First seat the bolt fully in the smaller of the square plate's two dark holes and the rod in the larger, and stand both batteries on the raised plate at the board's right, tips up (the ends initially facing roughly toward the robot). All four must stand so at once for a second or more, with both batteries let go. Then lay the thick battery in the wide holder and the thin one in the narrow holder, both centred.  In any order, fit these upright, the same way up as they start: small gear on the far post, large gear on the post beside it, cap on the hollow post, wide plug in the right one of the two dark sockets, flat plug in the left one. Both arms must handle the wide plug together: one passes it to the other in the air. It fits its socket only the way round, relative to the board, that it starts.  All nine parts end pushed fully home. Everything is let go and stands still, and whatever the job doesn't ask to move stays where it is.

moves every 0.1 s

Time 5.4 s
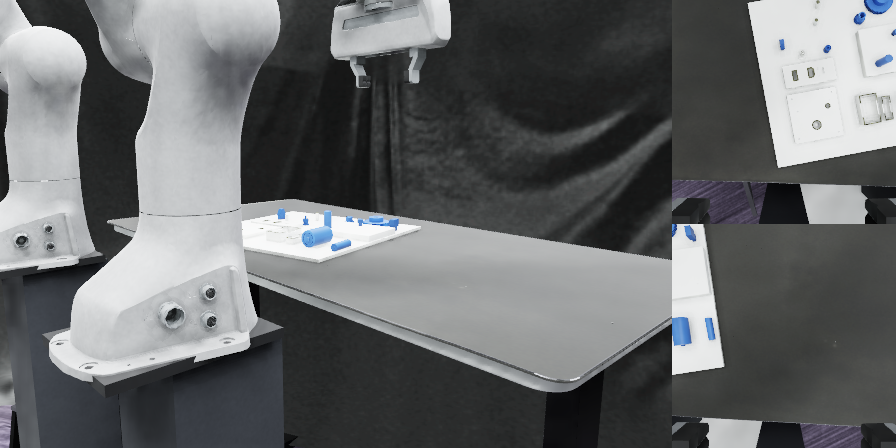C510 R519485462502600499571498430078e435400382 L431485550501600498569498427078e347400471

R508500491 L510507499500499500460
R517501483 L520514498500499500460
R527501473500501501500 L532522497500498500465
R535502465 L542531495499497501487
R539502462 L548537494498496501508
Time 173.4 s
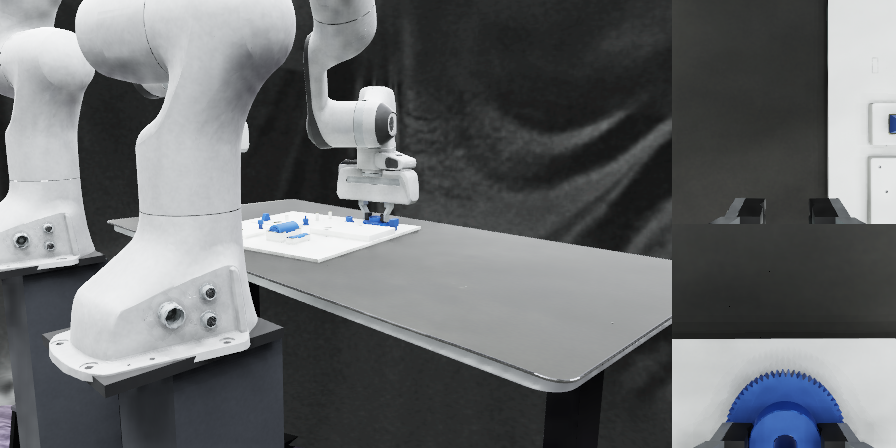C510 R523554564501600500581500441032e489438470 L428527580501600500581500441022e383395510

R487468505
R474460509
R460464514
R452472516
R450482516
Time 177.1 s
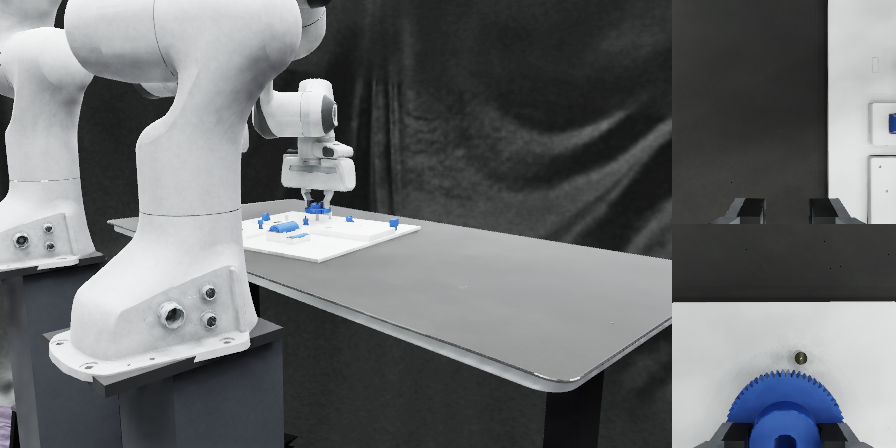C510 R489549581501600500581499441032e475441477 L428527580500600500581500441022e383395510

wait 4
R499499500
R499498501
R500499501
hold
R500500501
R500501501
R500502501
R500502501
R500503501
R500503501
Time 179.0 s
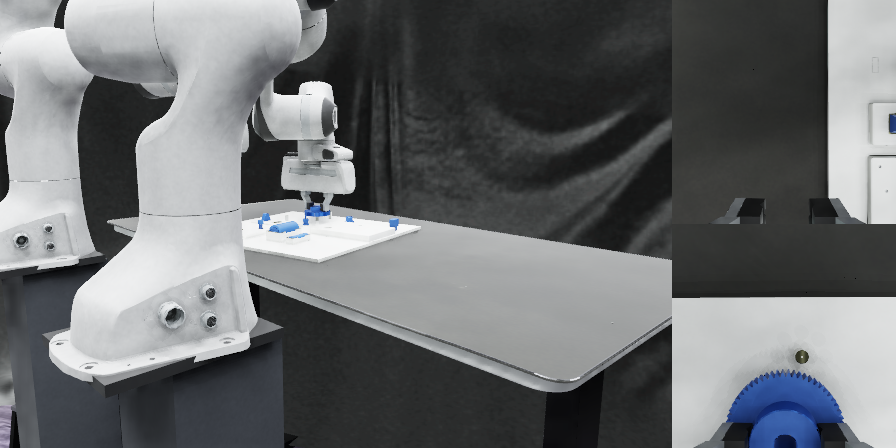C510 R489551580500600500581500441032e476442477 L428527580500600500581500441022e383395510

R501500502
R501500502
R501500502
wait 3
R501502501
R501504501
R501506501
R501507501
R501507501
R501506501
R501505501
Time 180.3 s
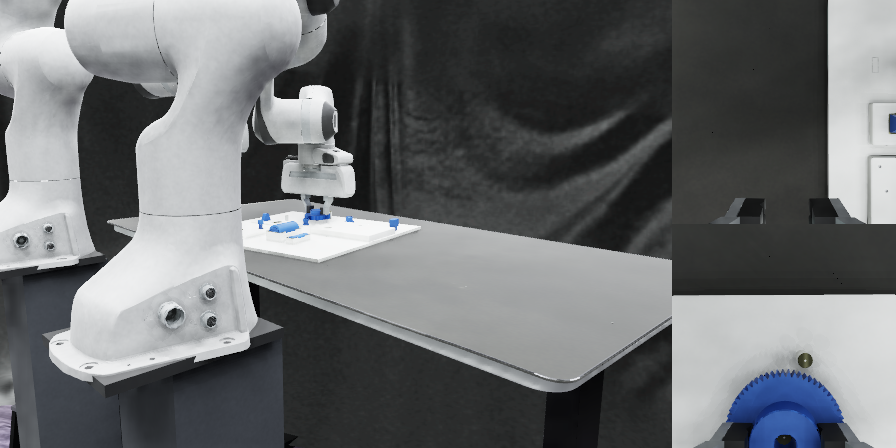C510 R489553581500600499581500441032e476443478 L428527580500600500581500441022e383395510

R501504501
R501502501
R501502501
hold
hold
R501500501501500499516
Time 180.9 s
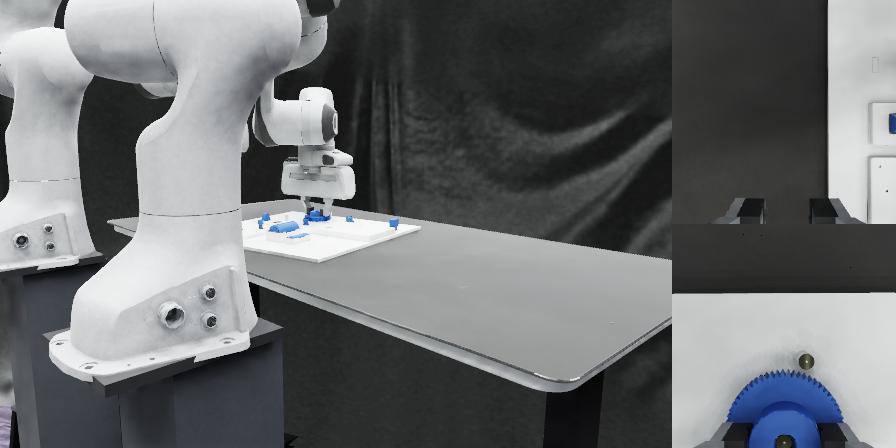C510 R488554581500600499581500441032e476444478 L428527580500600500581500441022e383395510

R501500501501500499516
R501500501501500499516
hold
R499501498
R498500498
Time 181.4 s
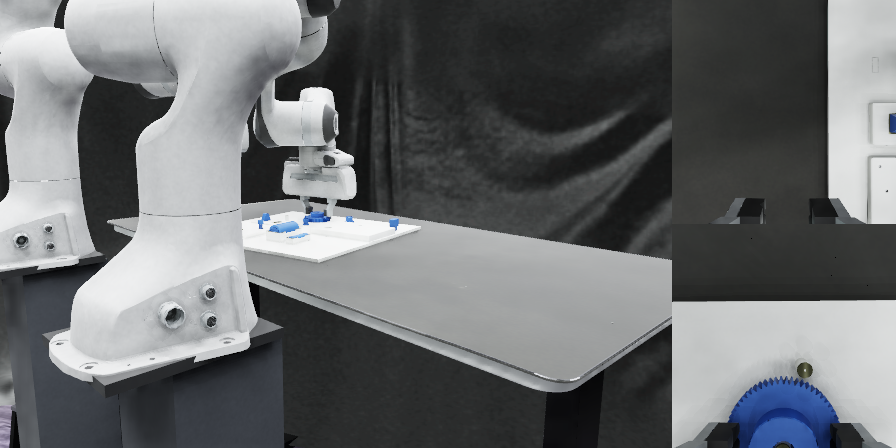C510 R489554581501600501581500441046e476444478 L428527580500600500581500441022e383395510

R498500498
R498500498
R499500498
R500500498
R500499498
R500499498
R500499498
R499499498
R499499498
R499499498
R499499498
R499499498
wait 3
R501486498
R502473497
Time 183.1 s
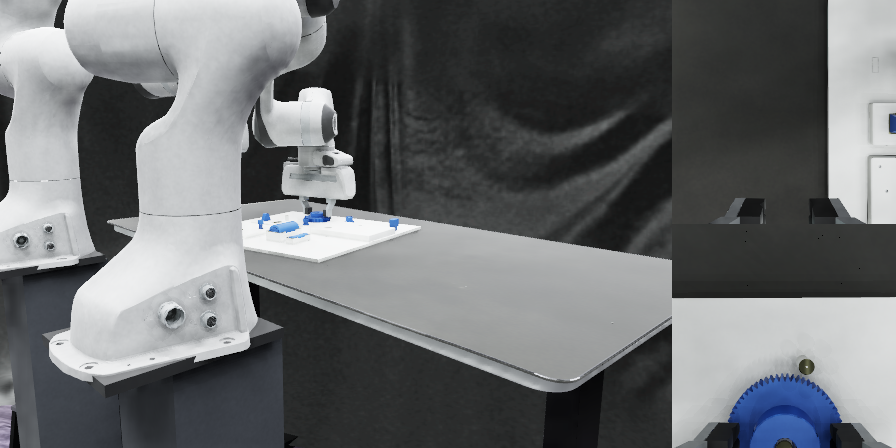C510 R489554581501600500581499441046e475444478 L428527580500600500581500441022e383395510

R513470487
R523471477
R532477467
R529485469
R529489469500498502500
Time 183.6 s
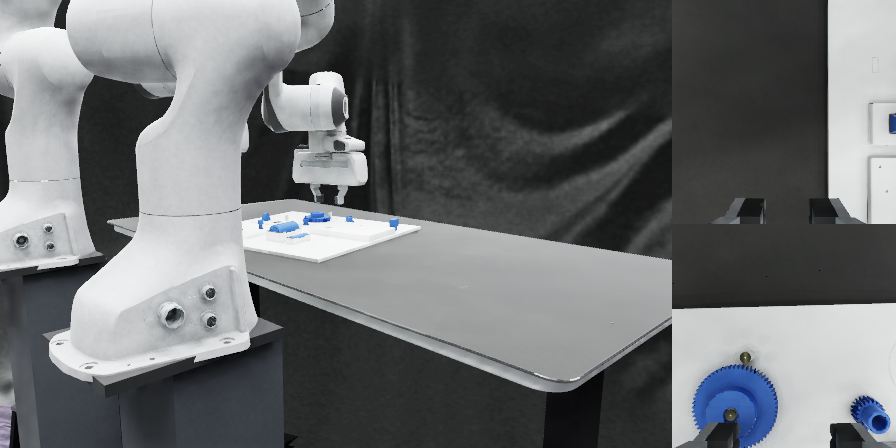C510 R497545574502600498579497439046e478436473 L428527580500600500581500441022e383395510

R525492473501497502500
R523493476502496502500
R521493479503496502500
R517493482503497502500
R511494488503497502500
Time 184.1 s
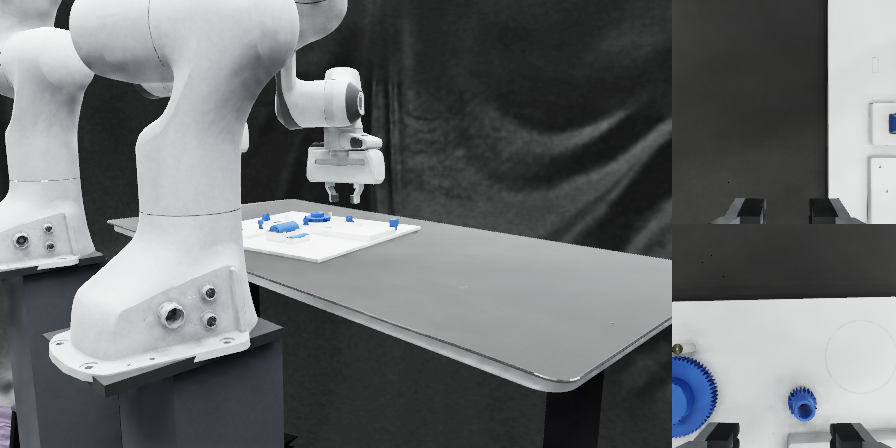C510 R505544566502600498579497439046e481431469 L428527580500600500581500441022e383395510

R506499493503497502483
R503504496503497502483
R502507498503497502493
R503509498503497502510
R505509499503497502500
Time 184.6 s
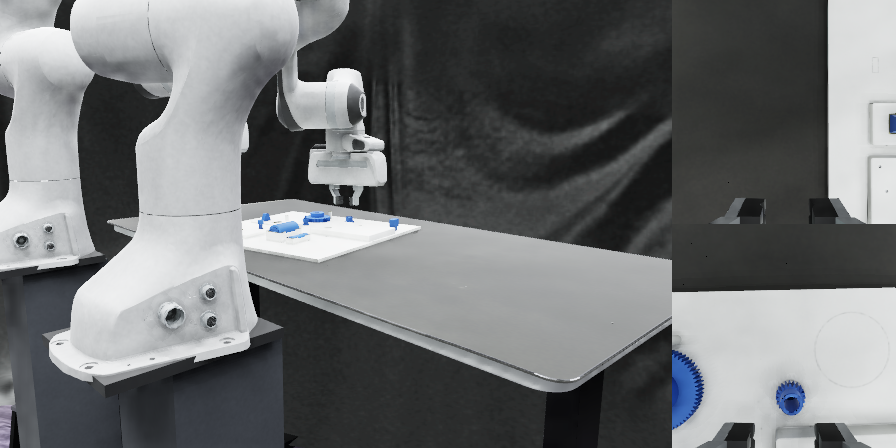C510 R506545564502600497579497439030e482430469 L428527580500600500581500441022e383395510

R506510500503497502500
R506510501503497502500
R505509503503497502500
R505507504503497502500
R504506505503497502500
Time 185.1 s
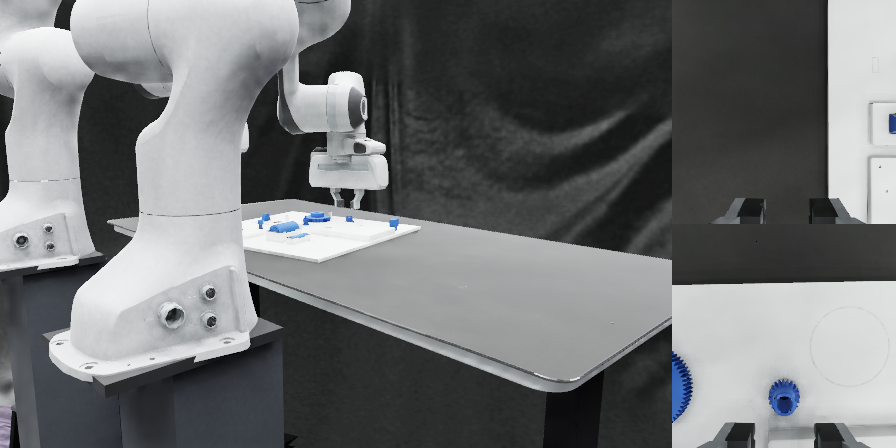C510 R506547563501600497579497439030e482430469 L428527580500600500581500441022e383395510

R504505505503497502500
R504505505503497502500
R504505505503497502500
R503504505503498502500
R501503504
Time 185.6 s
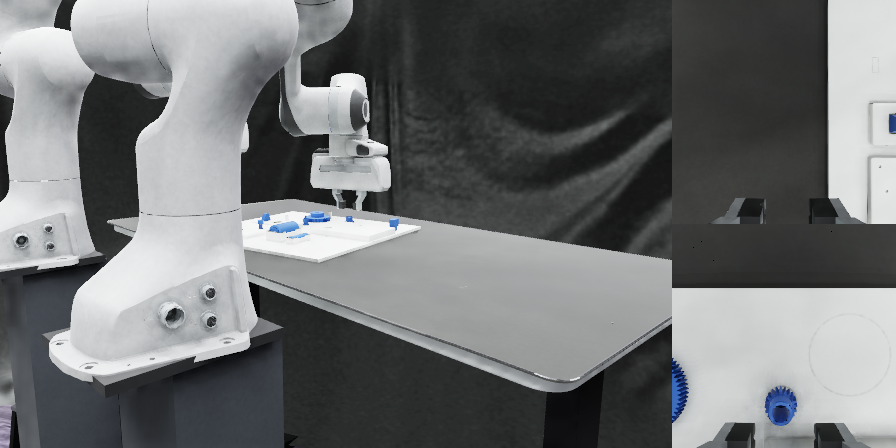C510 R508548563501600499581499441030e483431469 L428527580500600500581500441022e383395510

R499501504
R498500503
R498499503
R498499503
R499499502
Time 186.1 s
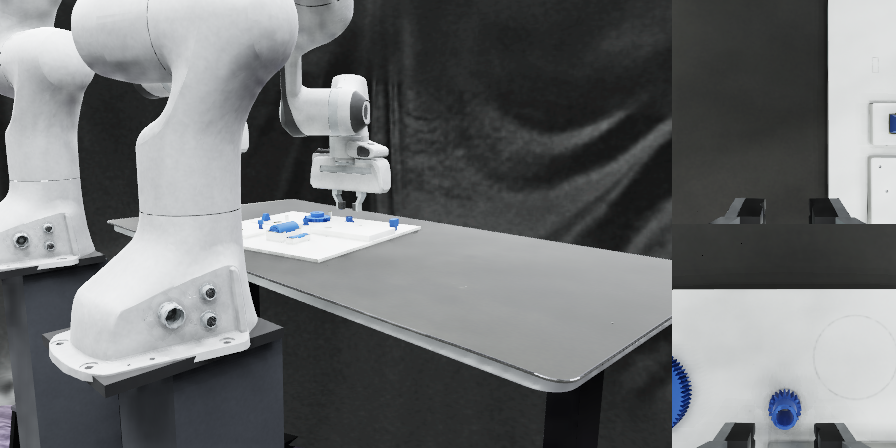C510 R507548564500600500581500441030e483431469 L428527580500600500581500441022e383395510

hold
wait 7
R500504500
R500508500
R501511500
R501512500
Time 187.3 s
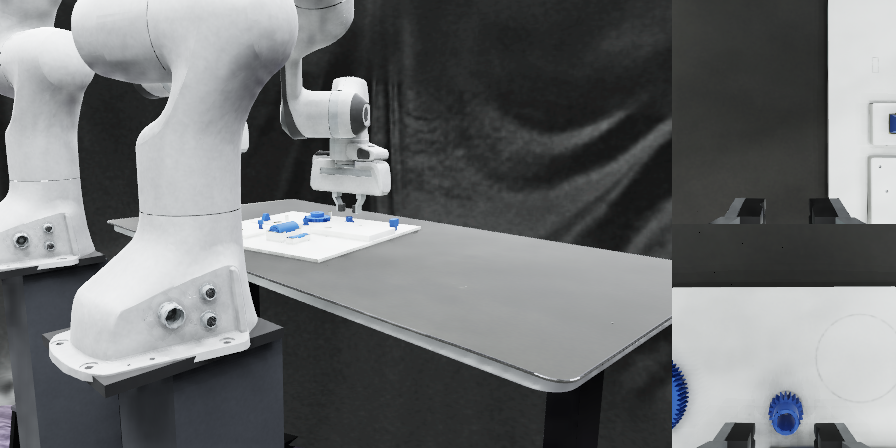C510 R507550564499600500581500441030e484432469 L428527580500600500581500441022e383395510

R501509501
R501508501
R502508502
R502507502
R502506502
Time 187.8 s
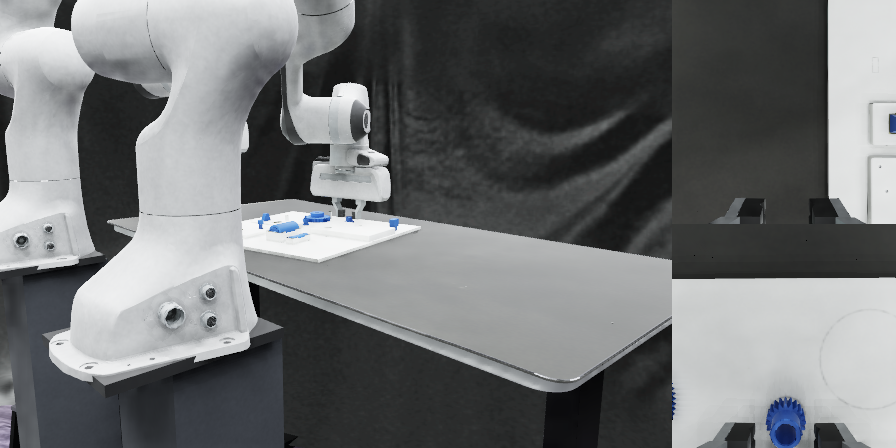C510 R507553564499600499581500441030e484434471 L428527580500600500581500441022e383395510

R502505501
R502503501
R502502501
R502501501
R502500501
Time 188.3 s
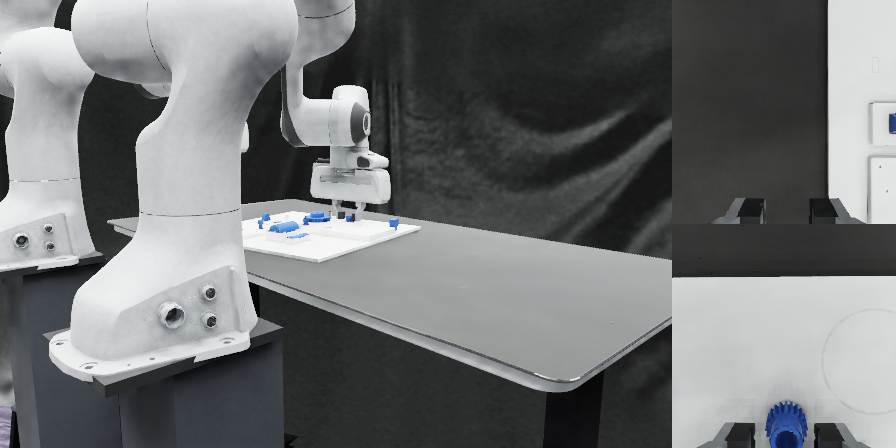C510 R507554564499600500581501441030e484435471 L428527580500600500581500441022e383395510

hold
hold
hold
hold
hold
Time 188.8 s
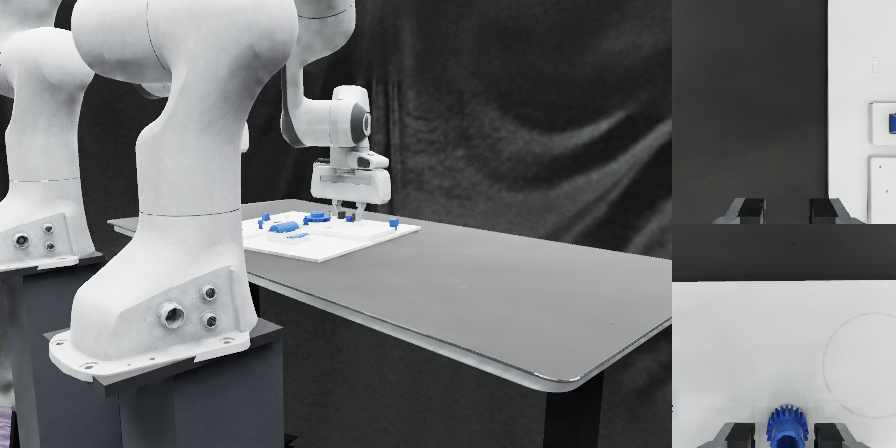C510 R507554565499600500581501441030e484435471 L428527580500600500581500441022e383395510

R501500499500500499470
R500500499500500499470
R500500499500500499485
R499500499499500499486
R499500499499500499486
R498488501
R497475503
R491471516
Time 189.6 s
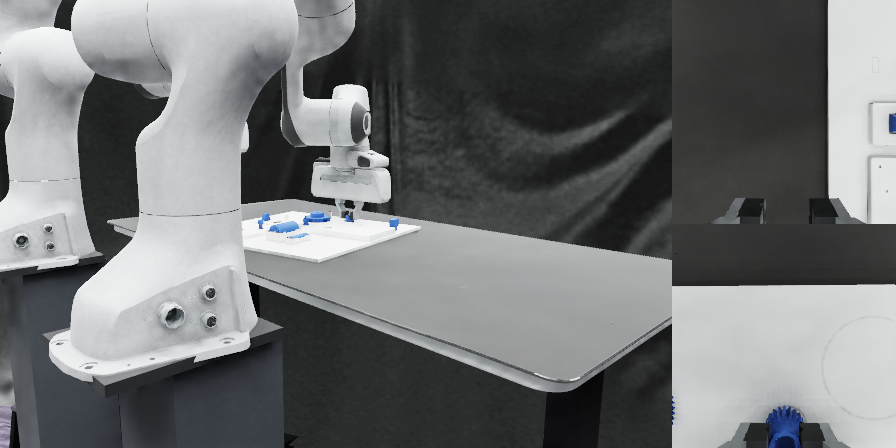C510 R508552565500600501581501441014e484435471 L428527580500600500581500441022e383395510

R485469528
R480471537
R482479532
R482485535
R484491535
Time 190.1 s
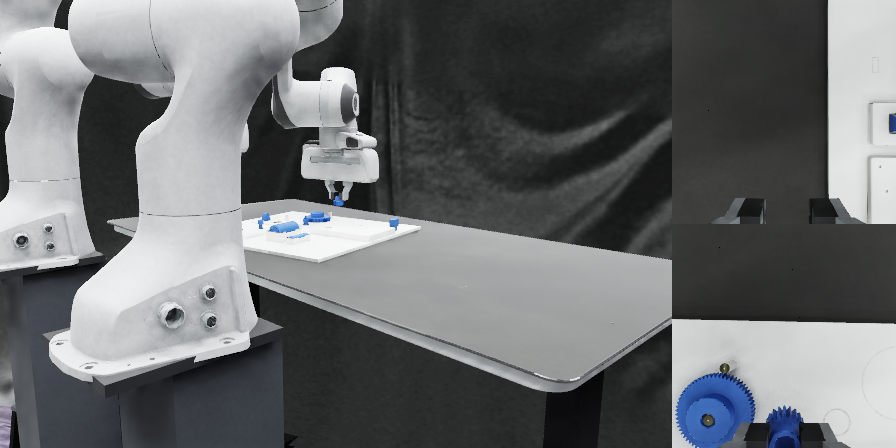C510 R501543576500600501582500443014e480435473 L428527580500600500581500441022e383395510

R486494536498503501490
R487495534498503501490
R492497525499503501490
R495504518499503501490
R497509512499503501490
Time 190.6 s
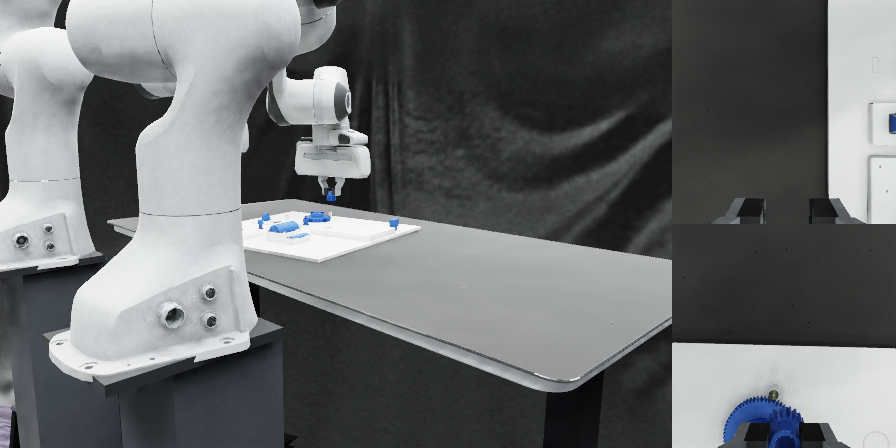C510 R497542585500600501582500443015e478442477 L428527580500600500581500441022e383395510

R498512508498503501490
R497511507498503501490
R497509507498503501490
R497506507499503500490
R497504506499503500490
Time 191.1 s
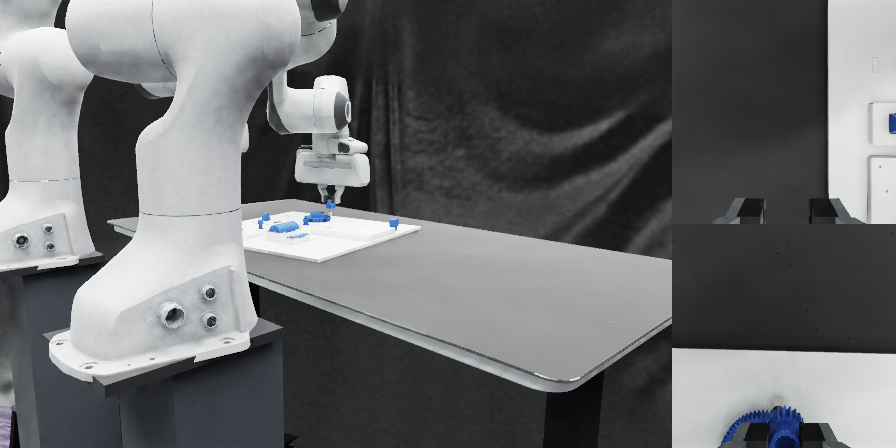C510 R497547586500600501582500443015e478446478 L428527580500600500581500441022e383395510

R498503505499503500490
R499502504499503500490
R499501504499503500490
R500501504499503500490
R500500504499503500490
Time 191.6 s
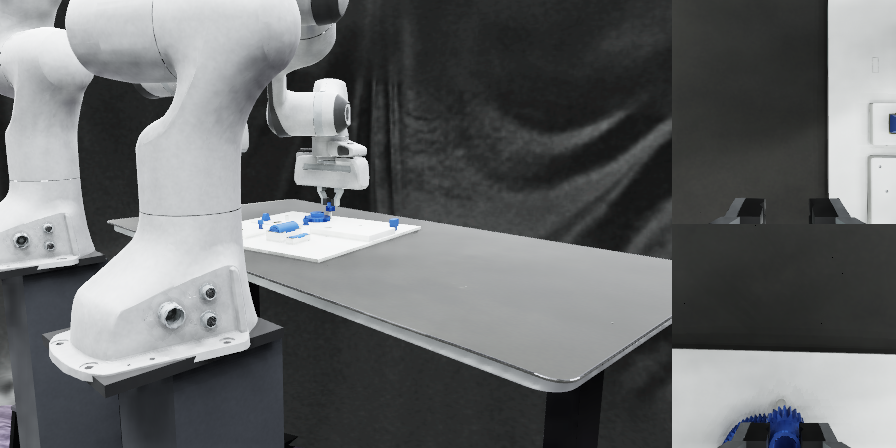C510 R497549586500600501582500443015e478447479 L428527580500600500581500441022e383395510

R500500504499503500490
R499499503499503500490
R499499503499503500490
R499498503499503500490
R499498503499503500490
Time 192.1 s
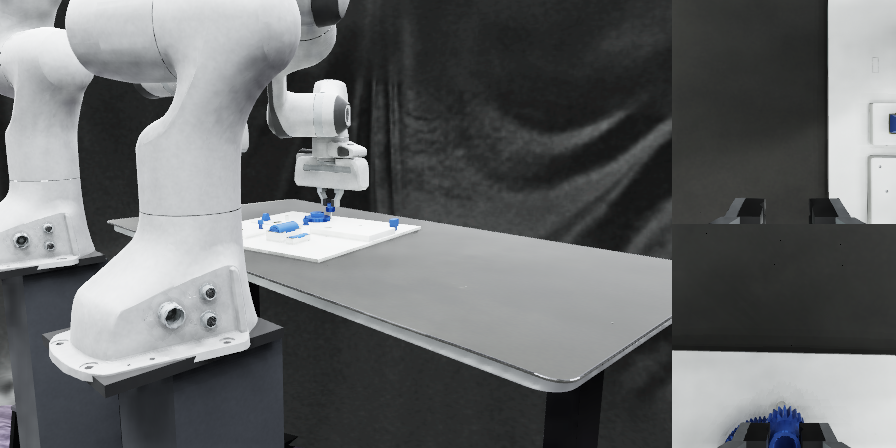C510 R497549586500600501582500442015e478448479 L428527580500600500581500441022e383395510

R499498503
R500499502
hold
hold
hold
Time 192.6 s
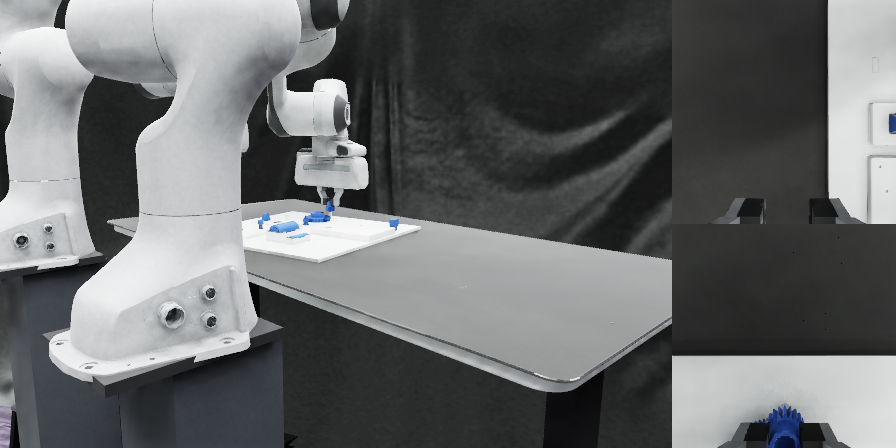C510 R496549587500600500581500441015e478449479 L428527580500600500581500441022e383395510

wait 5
R500500500
R500501500
R500502500
R500503500
R500503500
R500504500
R500504500
R500504500
R500504501
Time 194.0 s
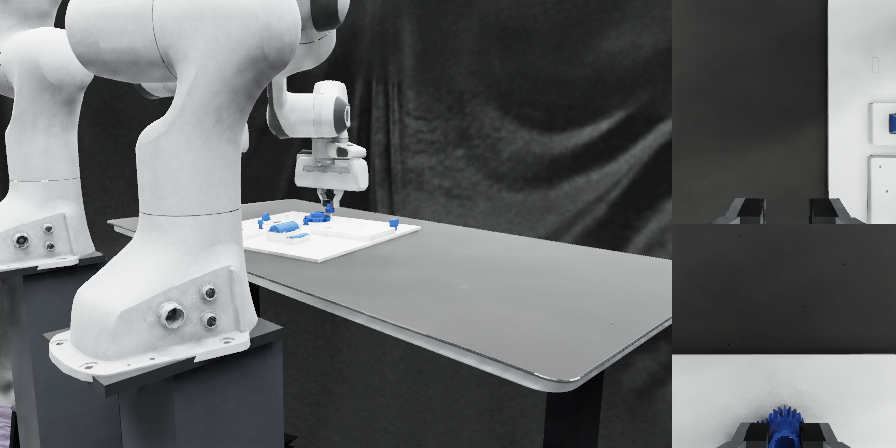C510 R496550587500600499581500441015e478450480 L428527580500600500581500441022e383395510

R500504501
R501503501
R500503501
R500503501
R500503501
R500503501
R500502501
R500502501
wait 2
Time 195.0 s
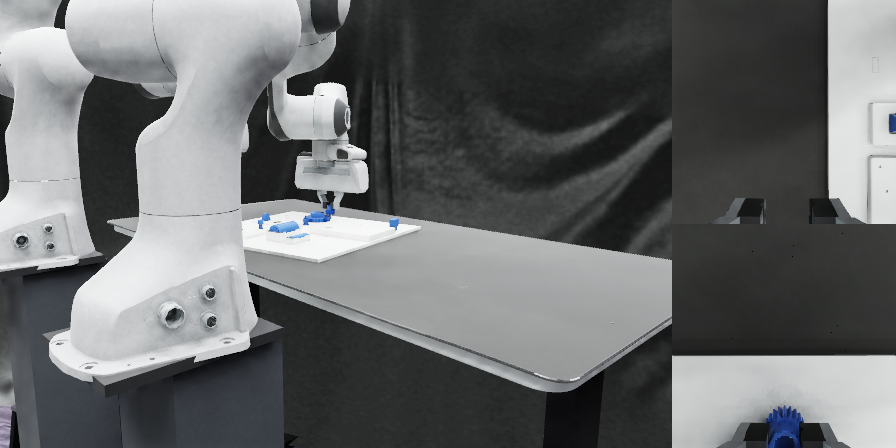C510 R496551587500600499581500441015e478450480 L428527580500600500581500441022e383395510

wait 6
R500500499
R500502499
R500503499
R500504499
R500505499
R500506499
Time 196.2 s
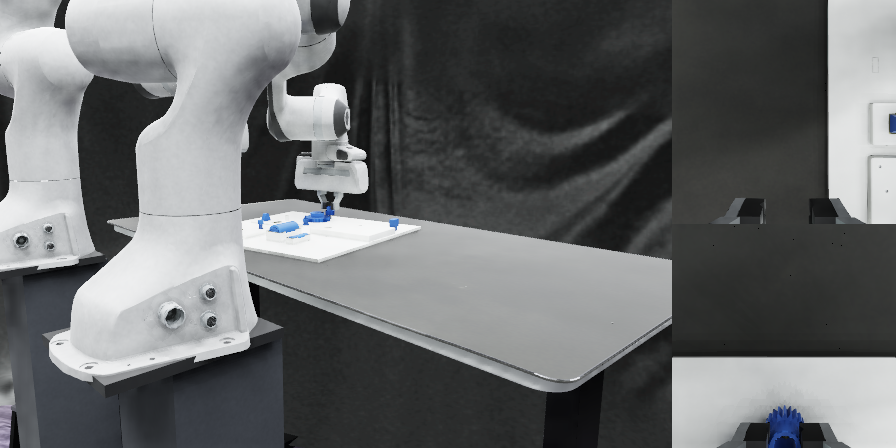C510 R496551587500600500581500441015e478451480 L428527580500600500581500441022e383395510

R500506500
R501505500
R501504500
R501503500
R501502500
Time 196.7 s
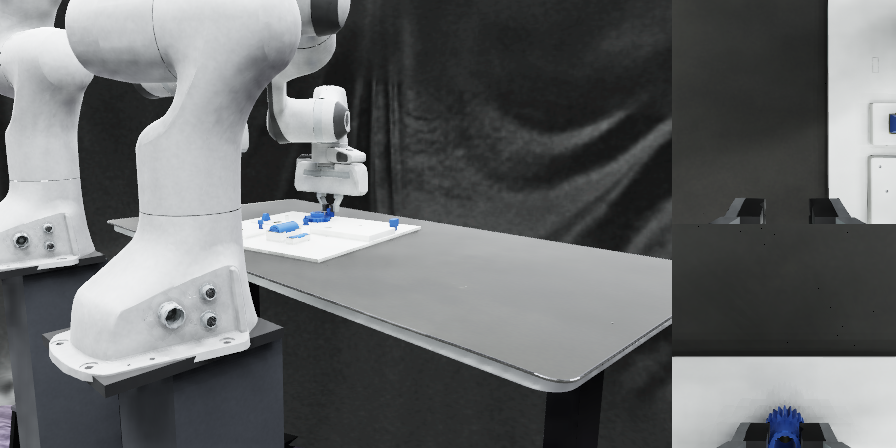C510 R496552587500600500581500441015e478451480 L428527580500600500581500441022e383395510

hold
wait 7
R500501501
R500502501
R500503500
R500503500
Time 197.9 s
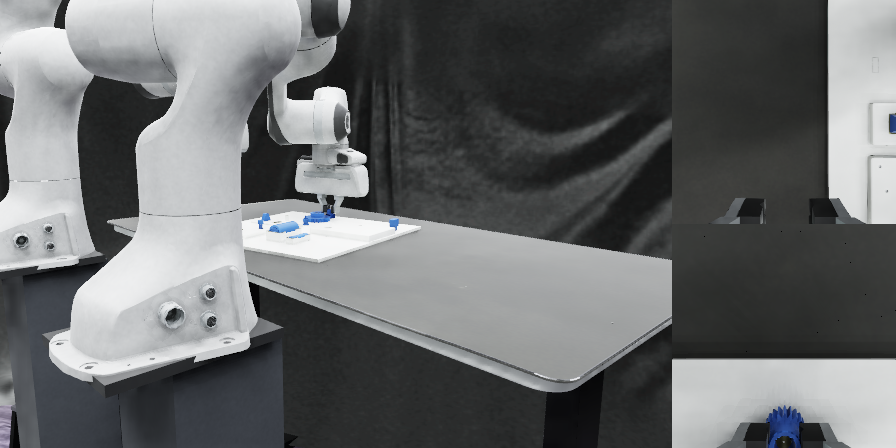C510 R497553587500600500581500441015e478452480 L428527580500600500581500441022e383395510

R500502500
hold
hold
hold
R500500500501500500516
R500500500501500500516
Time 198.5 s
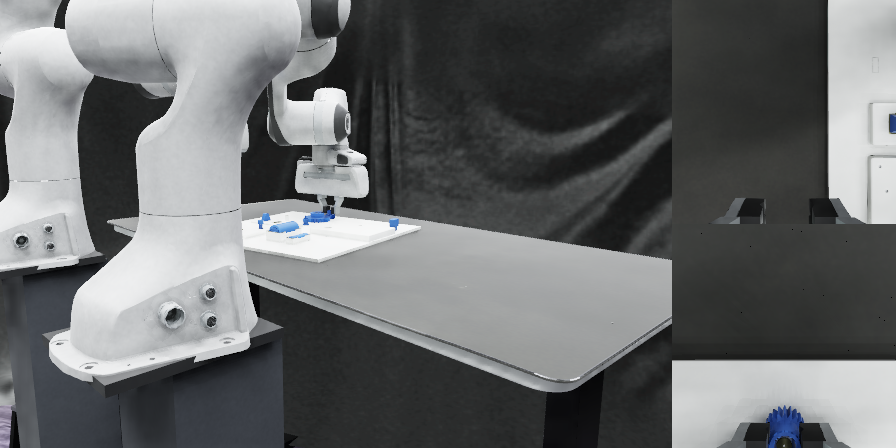C510 R497554587500600500581500441023e478452480 L428527580500600500581500441022e383395510

R499501499500500500515
R499501498
hold
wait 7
R501486497501500500500
R502473496501500501500
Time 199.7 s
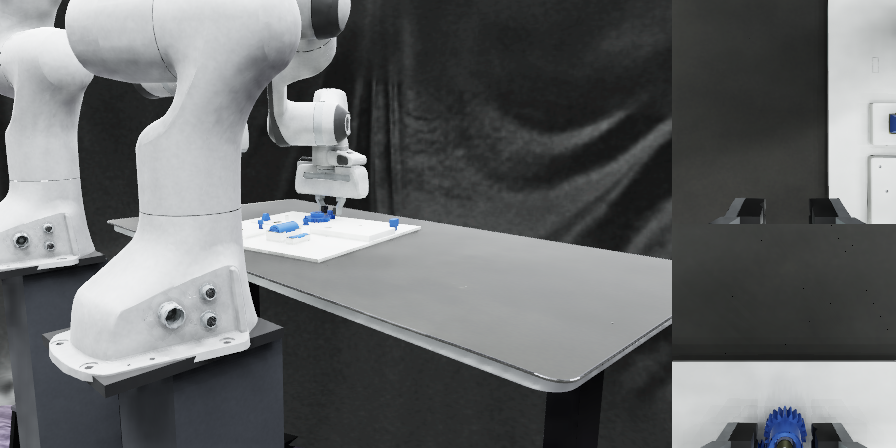C510 R497553587500600500581500441027e479451480 L428527580500600500581500441022e383395510

R510471485507500506500
R519472473513501511500
R518479470512501512500
R520485461513500515500
R519486458515500516500
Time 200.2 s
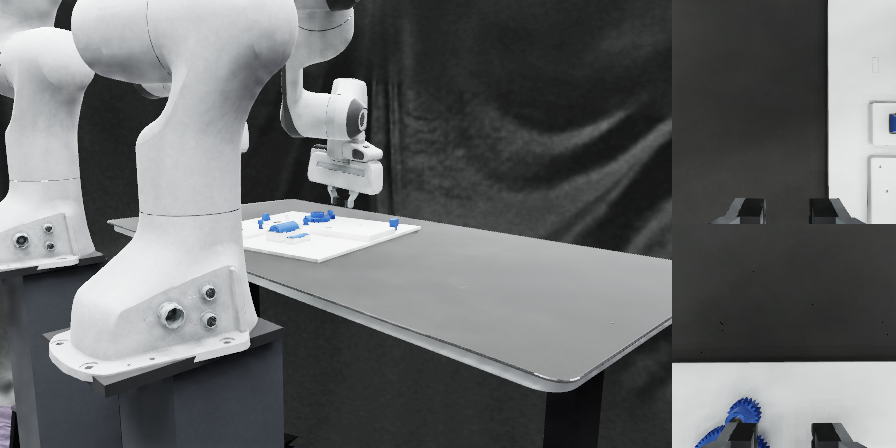C510 R504548583494599511579512440027e484442475 L428527580500600500581500441022e383395510

R512488465514499514500
R515488462513499506500
R517487461512499498500
R516487463511500493500
R518486459510500489500
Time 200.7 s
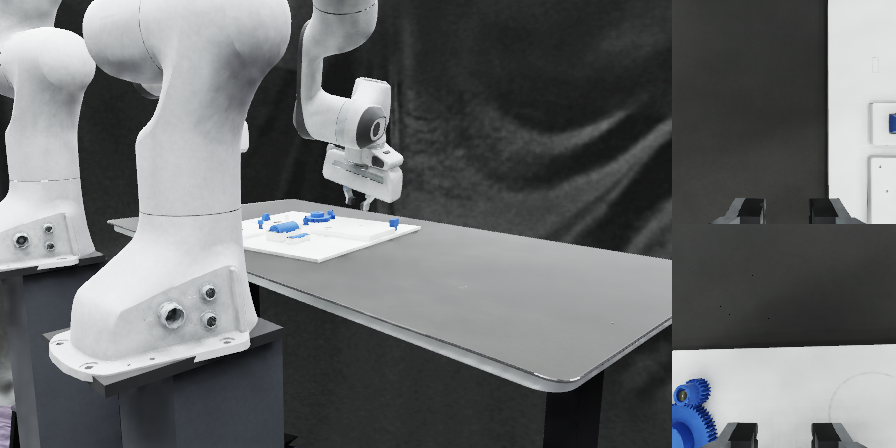C510 R513547570491595529578525443027e493433466 L428527580500600500581500441022e383395510

R522486457509500484500
R521487462507499485500
R523487460506499482500
R523487461506499481500
R520488466506500483500
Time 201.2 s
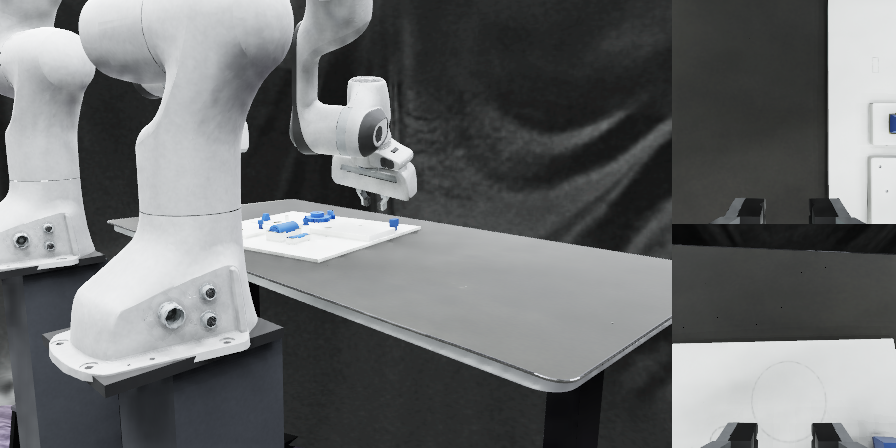C510 R523545558511592538582514444027e489426462 L428527580500600500581500441022e383395510

R518489468505501484500
R515489471505501486500
R514490475505501488500
R512491478504501490500
R508492484503501493500
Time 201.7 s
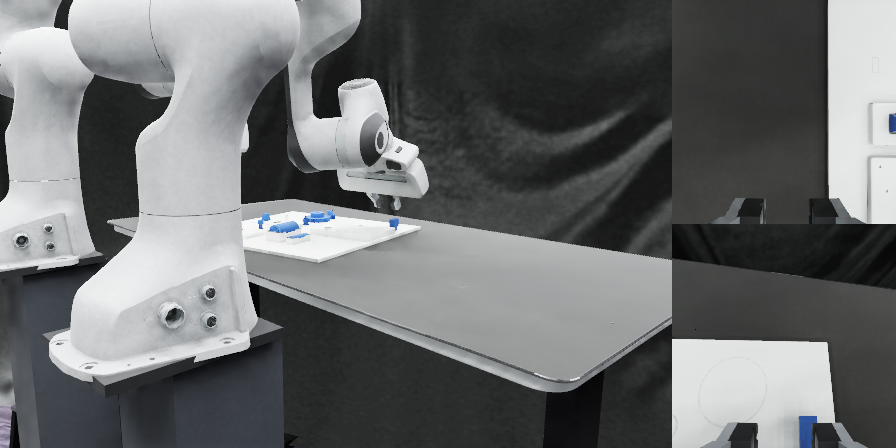C510 R529544549526586544583503445027e482424464 L428527580500600500581500441022e383395510

R505497489502501496500
R503500493
R502504495
R503506496501501498500
R504508497
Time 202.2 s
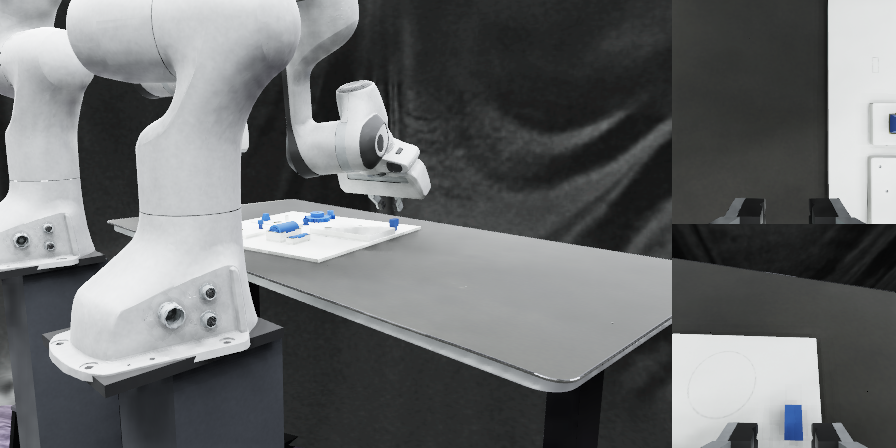C510 R530544546529585544583501445027e481424464 L428527580500600500581500441022e383395510

R504510497
R504511499
R503509500
R504506501
R504503501
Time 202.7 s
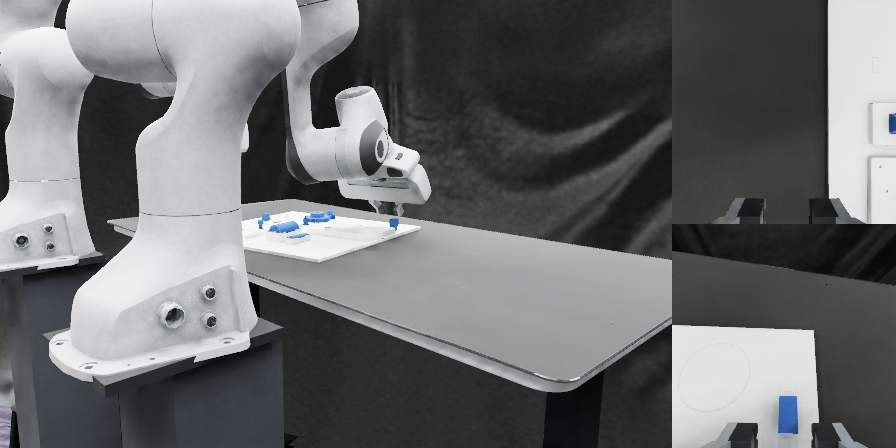C510 R530547545529585544583500445027e481425466 L428527580500600500581500441022e383395510

R504502502
R504501502
R504501502
R503502502
R502502502
R501502503
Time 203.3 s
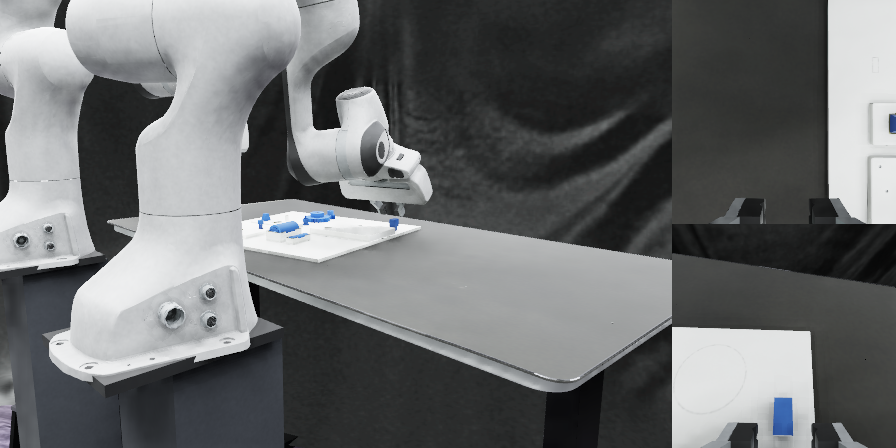C510 R530547545530584545583500444027e481425466 L428527580500600500581500441022e383395510

R501501503
R501500503
R501500502
hold
hold
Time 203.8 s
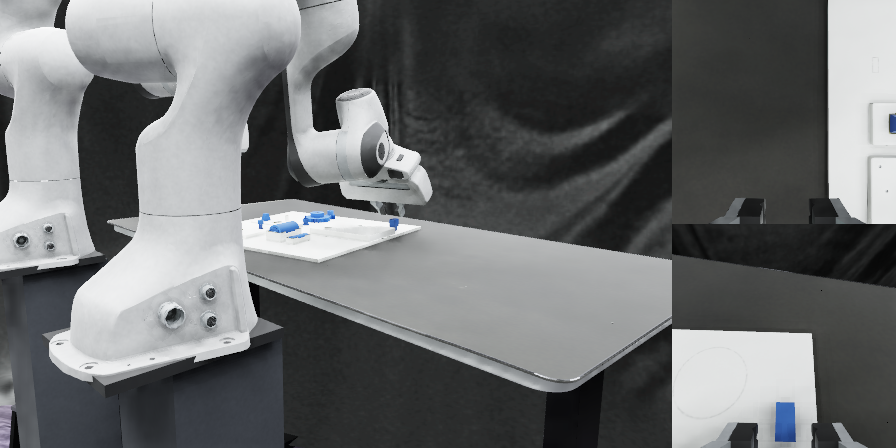C510 R531547546530584545583500444027e481426466 L428527580500600500581500441022e383395510

hold
hold
R500506499
R500510499
R500513500
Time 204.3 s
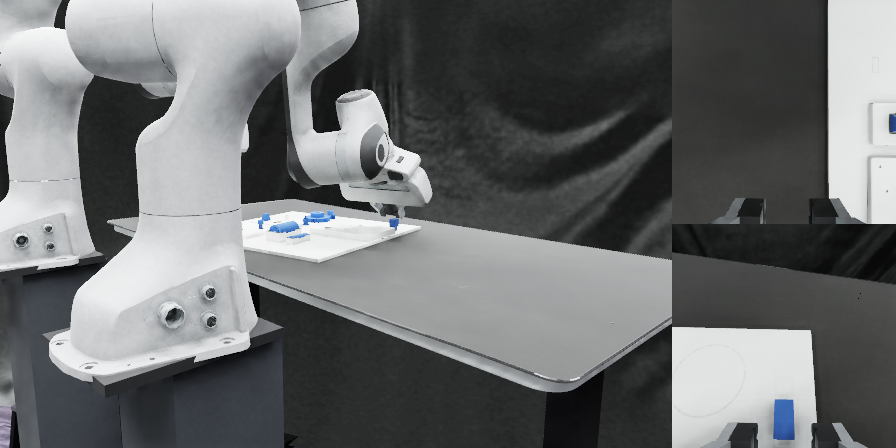C510 R531549546530584545583500444027e481427467 L428527580500600500581500441022e383395510

R500513500
R500512501
R500511502
R500510502
R500508502
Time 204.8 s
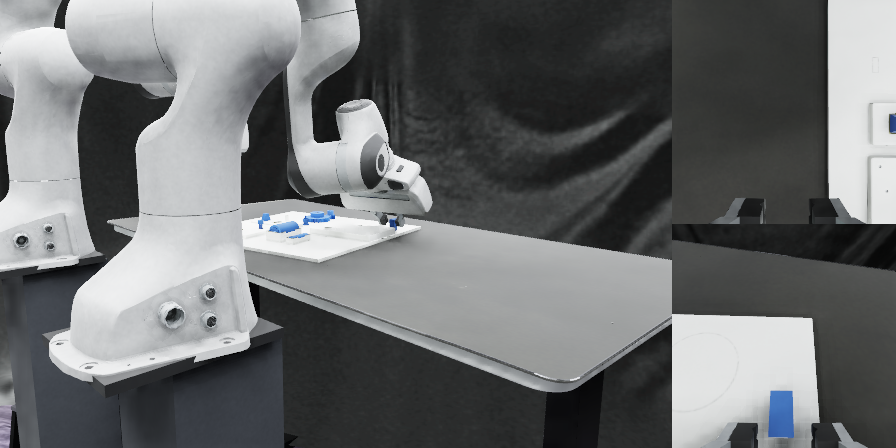C510 R531553545530584544583500444027e481430469 L428527580500600500581500441022e383395510

R500506502
R499504502
R499502501
hold
hold
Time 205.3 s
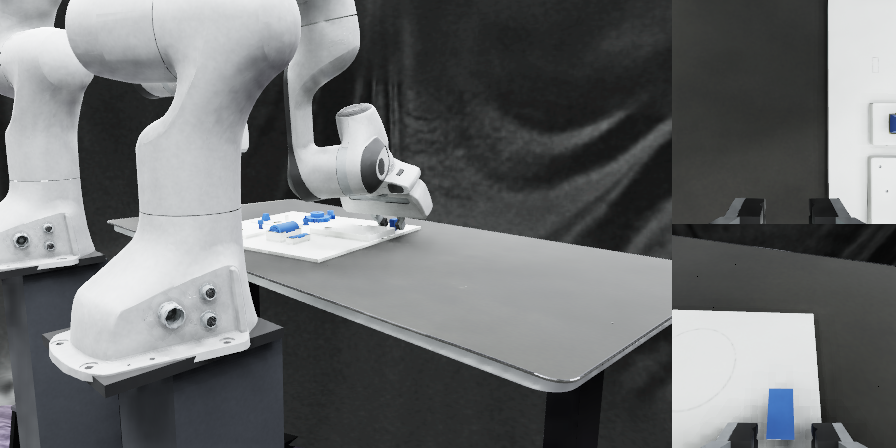C510 R531555546531584544583500444027e481431470 L428527580500600500581500441022e383395510

hold
hold
R499500501501500500472
R499500501501500500472
R499501501501500500486
R499501500500500500489
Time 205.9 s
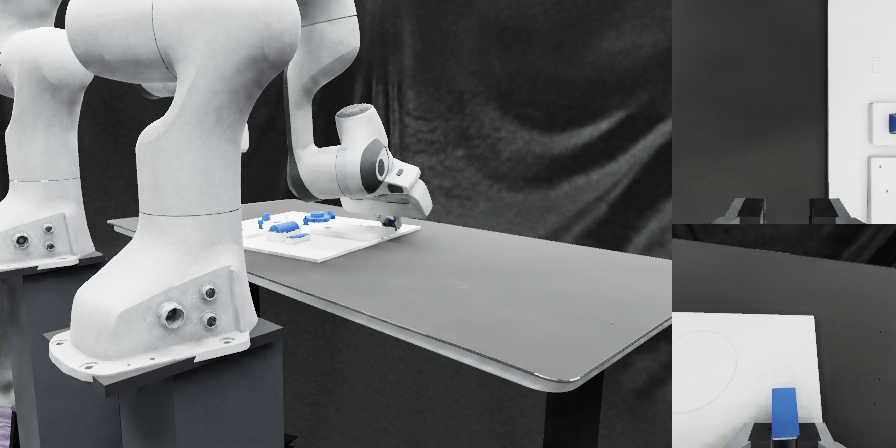C510 R531554546531584545583500444011e481431470 L428527580500600500581500441022e383395510

R499501500500500500489
R499501500500500500489
R498487499
R498473498500499500490
R488464491499495500490 L507500497499500501500
R478457483499491500490 L514500494498499501500
R468456472497488501490 L521499491497499502500
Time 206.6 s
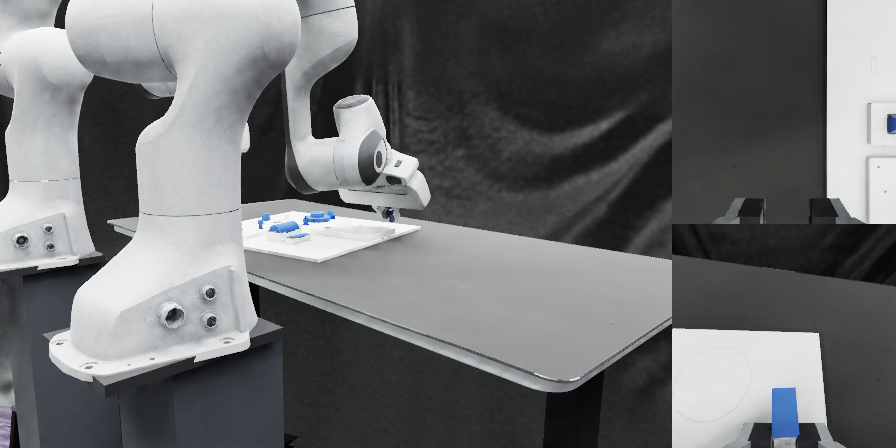C510 R530549547531582547583501445011e481429468 L428527580500600500581500441022e383395510

R470464471497488501490 L520499491496499502500
R473469469497488501490 L530499488494498503500
R476473469497488500490 L538499486493497504500
R478476469497488500490 L545499484491497505500
R483481475497490499490 L551501482490497505500
